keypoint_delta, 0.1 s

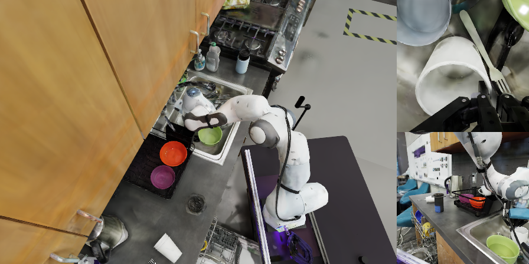R -80 1343 720, -14 99 -4, 28 0 -96, 9. Camera 1445, 0 89 46, 100 0 0

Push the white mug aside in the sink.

R486501484505501491500500508
